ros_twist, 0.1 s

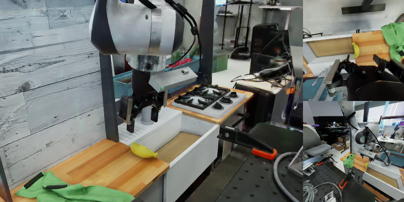R 599 -140 104, 8 3 -100, 5 100 3, 85. Camera 180 321 434, 60 -71 -38, -76 -64 0

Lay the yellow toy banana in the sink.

twist: {linear: {x: -0.002, y: 0.003, z: -0.007}, angular: {x: 0.02, y: 0.00, z: 0.00}}
gripper: {position: 0.085}
